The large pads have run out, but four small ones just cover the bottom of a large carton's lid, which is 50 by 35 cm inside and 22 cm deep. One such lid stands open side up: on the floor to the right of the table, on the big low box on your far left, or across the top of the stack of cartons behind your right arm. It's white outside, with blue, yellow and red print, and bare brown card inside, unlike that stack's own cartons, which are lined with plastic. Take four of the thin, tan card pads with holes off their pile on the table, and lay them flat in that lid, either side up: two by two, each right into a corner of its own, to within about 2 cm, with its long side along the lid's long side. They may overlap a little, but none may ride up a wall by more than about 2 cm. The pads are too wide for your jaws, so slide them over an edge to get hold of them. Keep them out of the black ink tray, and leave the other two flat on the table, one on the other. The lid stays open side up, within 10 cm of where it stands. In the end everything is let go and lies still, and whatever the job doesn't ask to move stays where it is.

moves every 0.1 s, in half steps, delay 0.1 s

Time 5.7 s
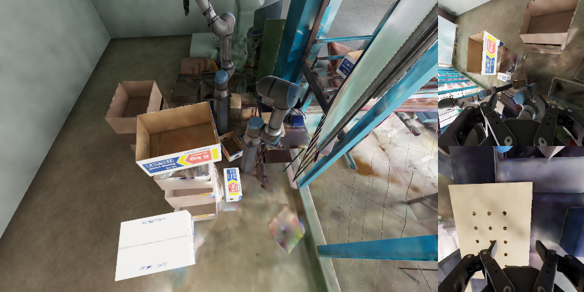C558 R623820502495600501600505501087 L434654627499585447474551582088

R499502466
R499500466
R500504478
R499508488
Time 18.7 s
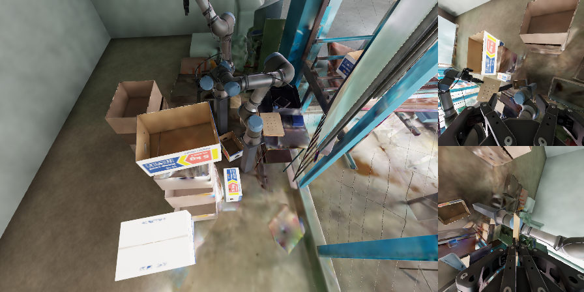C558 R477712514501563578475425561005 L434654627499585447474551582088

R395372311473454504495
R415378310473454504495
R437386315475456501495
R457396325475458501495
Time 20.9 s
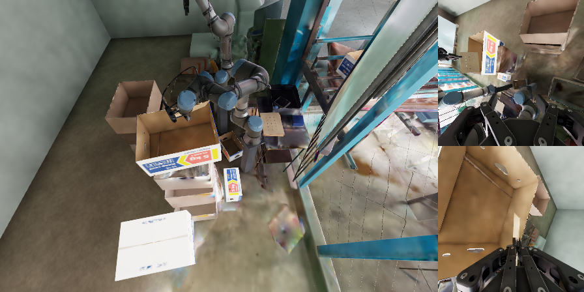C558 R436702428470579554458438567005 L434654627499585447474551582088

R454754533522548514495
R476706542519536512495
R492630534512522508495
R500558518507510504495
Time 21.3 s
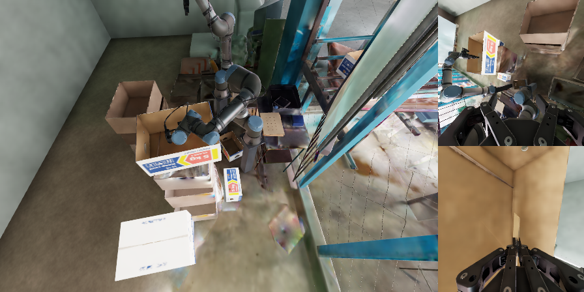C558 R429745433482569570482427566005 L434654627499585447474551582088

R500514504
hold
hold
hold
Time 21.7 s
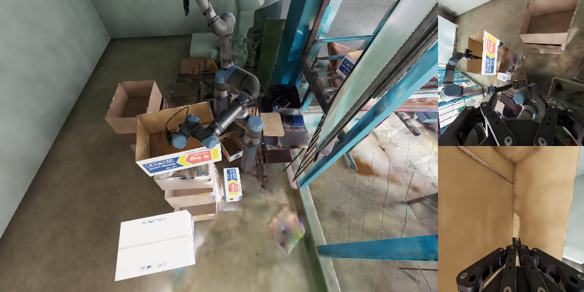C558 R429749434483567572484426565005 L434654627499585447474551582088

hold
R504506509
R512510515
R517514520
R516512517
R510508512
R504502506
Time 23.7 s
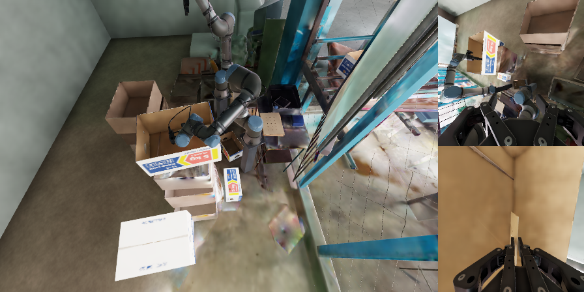C558 R431752438483567572485426565012 L434654627499585447474551582088

R498518517496500500507
R499524511494500499507
R498528504490500497510
R500526500492500498500
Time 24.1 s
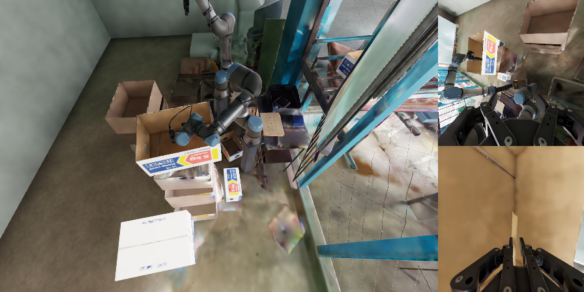C558 R431755440484569570484428567018 L434654627499585447474551582088

R500524496490500497507
R502522492490500497500
R503522490488500496507
R503524490487500498500
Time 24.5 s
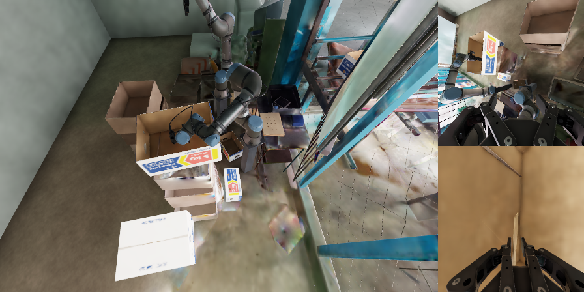C558 R431760439485574566483432572026 L434654627499585447474551582088

R502524492487500498508
R502524492488500496505
R503526495488500496509
R503526495488500496505
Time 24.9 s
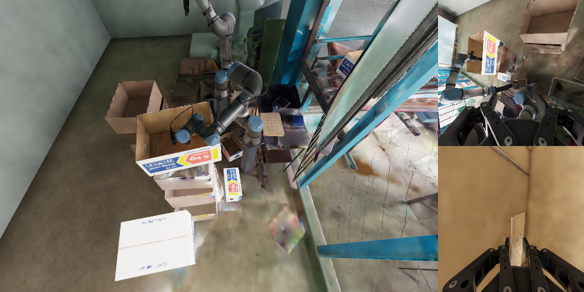C558 R432764437486579560482439577034 L434654627499585447474551582088

R502530496487500498509
R500528496487500498505
R499530497487500498511
R501530498488500496507
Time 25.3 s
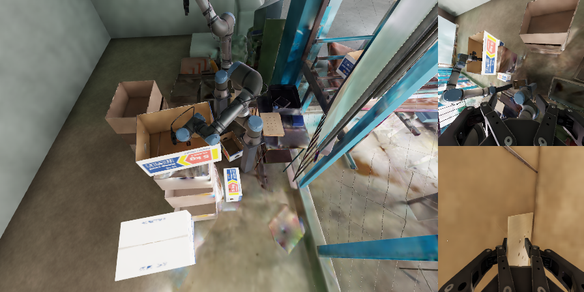C558 R432769436487584553481445581044 L434654627499585447474551582088

R500532500487502495514
R501532503487502495508
R502522492492500498508
R506512480
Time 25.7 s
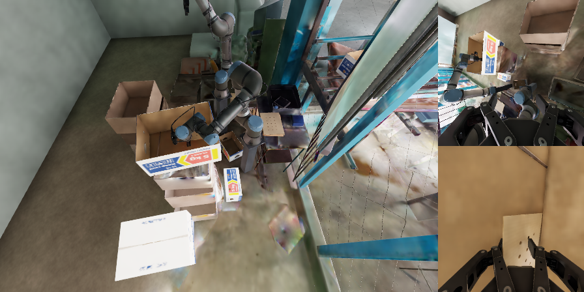C558 R432775436489588546480452586058 L434654627499585447474551582088

R507502470
R507502470
R503496477
R503492486
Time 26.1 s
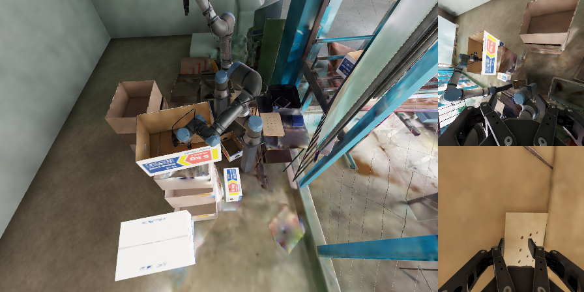C558 R433775431489588546479453586058 L434654627499585447474551582088

R502468492
R502448492
R503420520492514494500
R507408548484526487500
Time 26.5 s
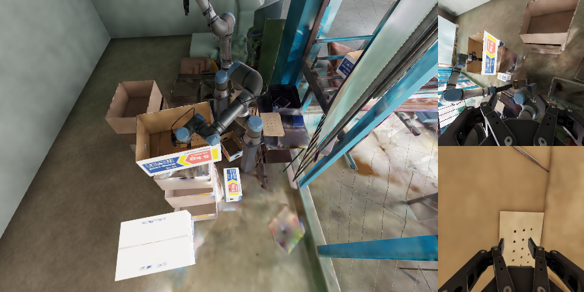C558 R434769430490588546480453586058 L434654627499585447474551582088

R510398573479536485529
R514396573479536485529
R516398574479536485528
R519396573476534485515
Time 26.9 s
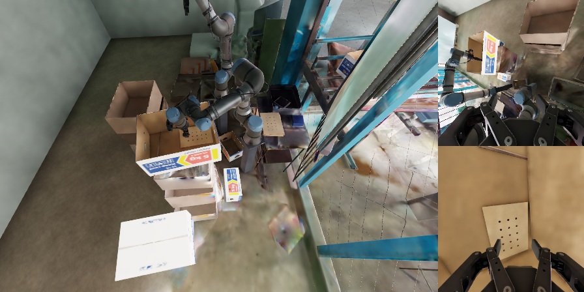C558 R436751441507594535495466594079 L434654627499585447474551582088

R522398572478534486500
R524398571477532488500
R524400571477534488500
R526402572477532488500
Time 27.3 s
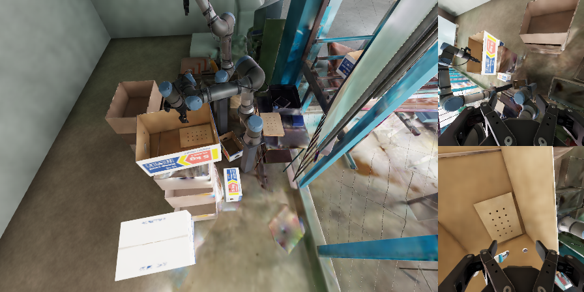C558 R440734453519596520511478597087 L434654627499585447474551582088

R529400571477534488500
R532402570479532489500
R520438544486522493500
R509476518495508497500
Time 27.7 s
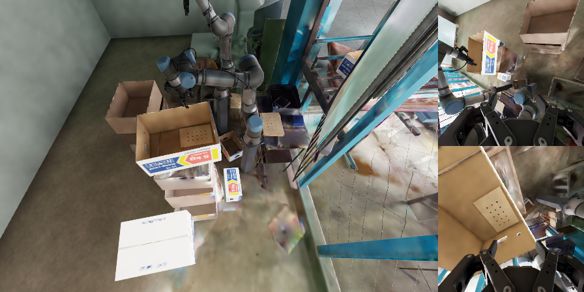C558 R445714467529596499532492595087 L434654627499585447474551582088

hold
hold
hold
hold
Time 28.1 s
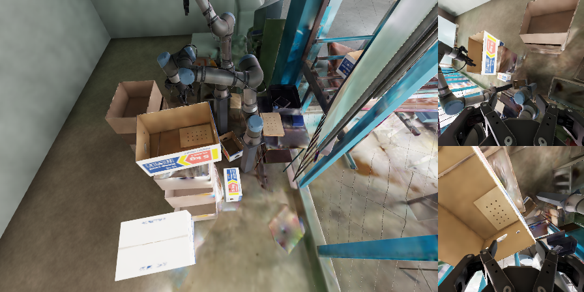C558 R446713468530595497533493594087 L434654627499585447474551582088

R495506497
R488526485501494503500
R479556467504488506500
R473586448504480509500
R473606434503474513500
R477624423503470515500
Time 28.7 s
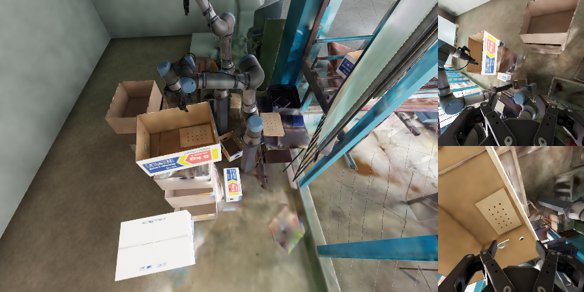C558 R442724461526597501525492596087 L434654627499585447474551582088

R487636417503468517500
R496644415504468518500
R509646417503468517500
R521640423503468517500
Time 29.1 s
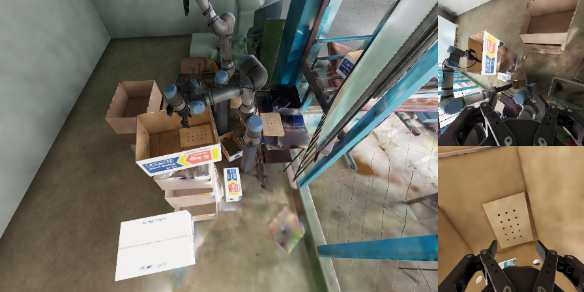C558 R440749446514599507506492599087 L434654627499585447474551582088

R529628434501470516500
R535614446502472514500
R534594459500478513500
R531570471500482509500
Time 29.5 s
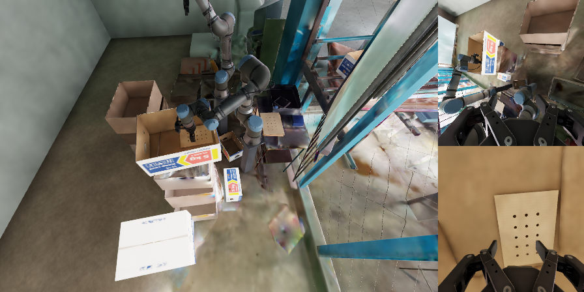C558 R445772434503600509489491599087 L434654627499585447474551582088

R519542485499490506500
R508518493
R503504499
hold
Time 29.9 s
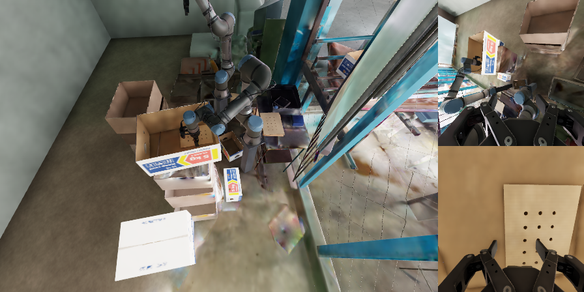C558 R448780432498600509483491598087 L434654627499585447474551582088

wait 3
R506506505
R512510508
R514512512
R514510512
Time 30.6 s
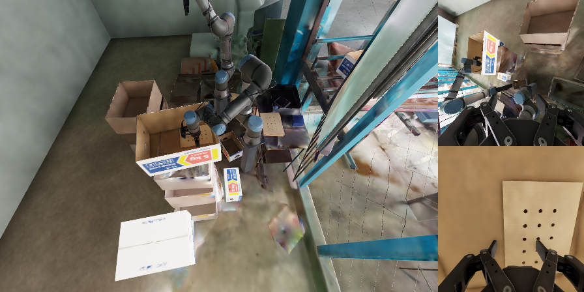C558 R450781432499600509483491598087 L434654628499585447474551582088

R516510513
R516510513
R509512509
R502514505
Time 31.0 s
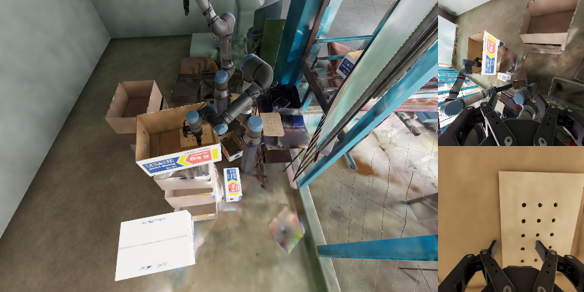C558 R453783435499600509483491598087 L434654628499585447474551582088

R497510505
R498506508
R499500515500496500500
R500500522500492500500
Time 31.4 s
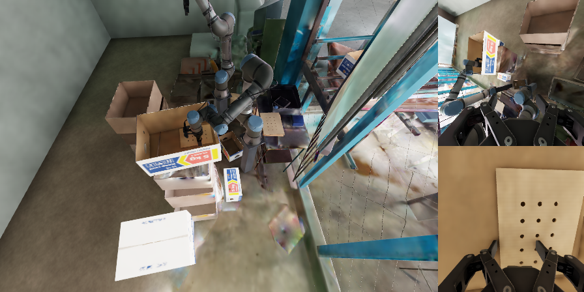C558 R453784436498600509483491598087 L434654628499585447474551582088

R500500527500490500500
R500500527500492500500
R498500517
R498500508
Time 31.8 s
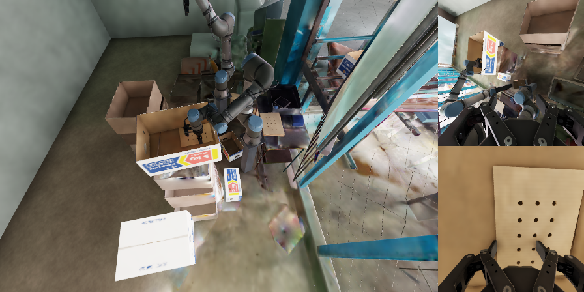C558 R453784440498600509477491597087 L434654628499585447474551582088

R499496497
R502492492
R502476492
R500464491
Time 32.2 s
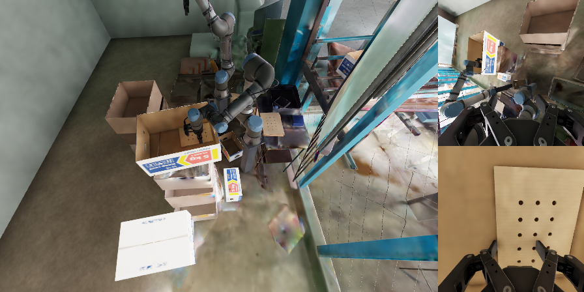C558 R453783440498600509477491597087 L434654628499585447474551582088

R505426507491512500500
R514398521480524499500
R518376534472532497500
R517378533472532497500
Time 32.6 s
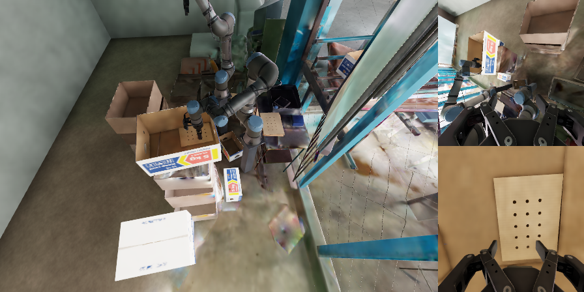C558 R455769442499600502486498599087 L434654628499585447474551582088

R514378534473532495500
R511376535471532494500
R510376537472530493500
R508376538472530493500
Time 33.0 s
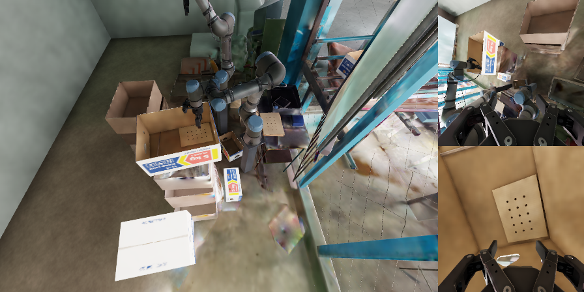C558 R458747448501599484506515599087 L434654628499585447474551582088

R506378537473530491500
R503378538471530490500
R501380538471530490500
R500378540471530490500
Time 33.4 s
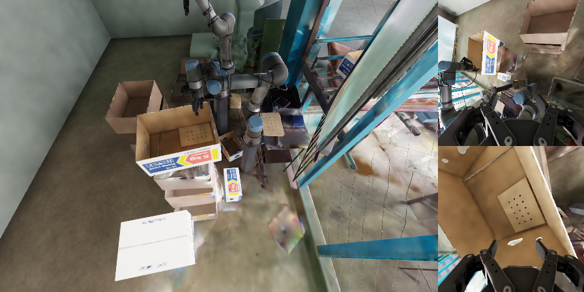C558 R459725455503594467526531591087 L434654628499585447474551582088

R498424526481518493500
R499468511493508496500
hold
hold
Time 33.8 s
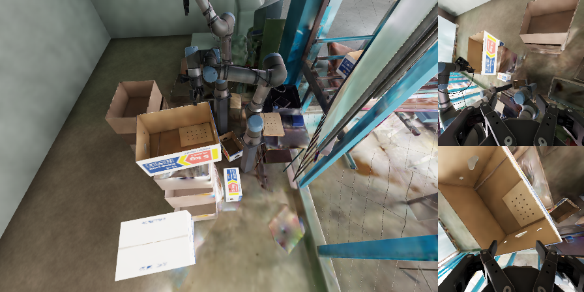C558 R459712459502590457537539584087 L434654628499585447474551582088

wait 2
R498502508
R500512527500504500500
R504528558502510501500
R510544590504518500500
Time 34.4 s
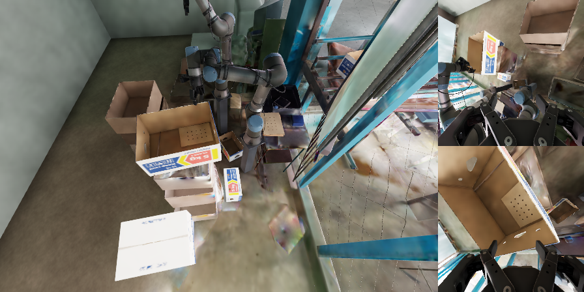C558 R459714462501591458538539584087 L434654628499585447474551582088

R521556621508522502500
R535568642508528502500
R554580658509530500500
R575590669510536498500
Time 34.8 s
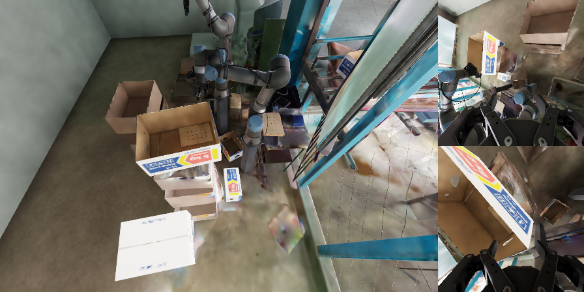C558 R463724484495592462550536579087 L434654628499585447474551582088

R599596675510536498500
R625602672510540498500
R650606663511540497500
R673608645512542495500
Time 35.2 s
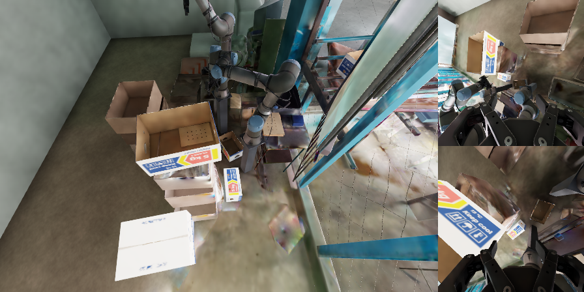C558 R482742515488594470568530567087 L434654628499585447474551582088

R692608621510542494500
R703606595508542493500
R709604566507542490500
R707600539507540490500
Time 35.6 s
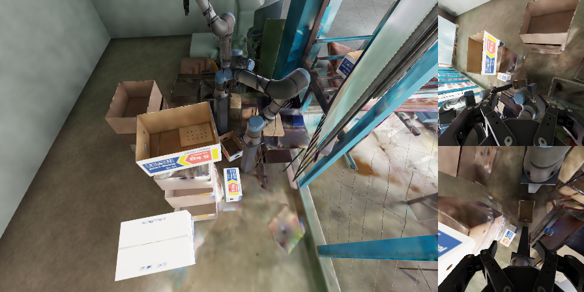C558 R512760535485596478583524550087 L434654628499585447474551582088

R700594513505538491500
R686588492504534493500
R667578473502532492500
R645570462502528492500
